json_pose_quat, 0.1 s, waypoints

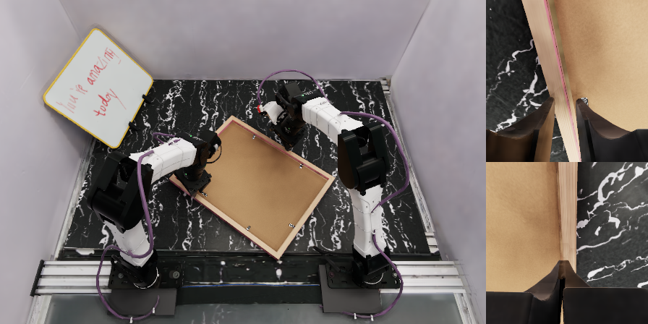R 416 -117 50, 15 26 -95, 79 -61 -4, 0. L 256 183 36, 14 26 -95, 68 -72 -10, 22. Camera -189 33 957, 51 0 -86, 0 -100 0
{"right": {"position": [0.416, -0.117, 0.050], "rotation": [0.084, -0.888, -0.433, -0.127], "gripper": 0.000}, "left": {"position": [0.256, 0.183, 0.036], "rotation": [0.100, -0.921, -0.358, -0.113], "gripper": 0.022}}

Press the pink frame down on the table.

{"right": {"position": [0.423, -0.117, 0.052], "rotation": [0.069, -0.893, -0.421, -0.141]}, "left": {"position": [0.283, 0.172, 0.052], "rotation": [0.059, -0.919, -0.354, -0.164], "gripper": 0.021}}
